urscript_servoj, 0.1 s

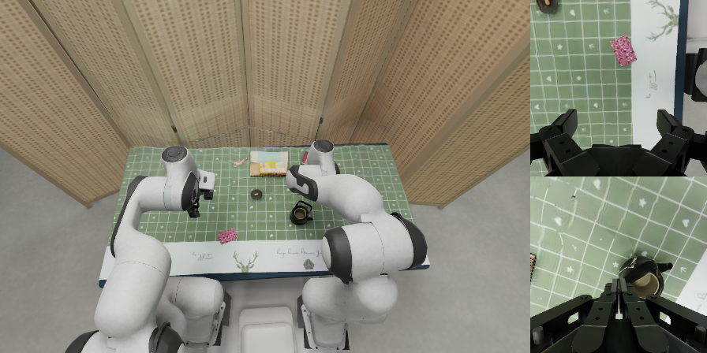R joints -8 -1 15 -141 4 139 26, 467 -185 174, -2 3 -100, -91 -41 1, 2. L joints 0 -41 0 -154 0 112 44, 323 251 317, -2 0 -100, -100 -1 2, 85. Camera -87 -7 1261, 49 1 -87, 3 -100 0
servoj([-0.1362, -0.0177, 0.2652, -2.4566, 0.0640, 2.4245, 0.4460]) # right
rq_move(250) # right
servoj([0.0013, -0.7198, 0.0012, -2.6849, 0.0046, 1.9463, 0.7722]) # left
rq_move(0) # left

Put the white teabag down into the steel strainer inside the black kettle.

servoj([-0.1120, -0.1394, 0.2603, -2.5782, 0.2177, 2.3778, 0.2133]) # right
rq_move(254) # right
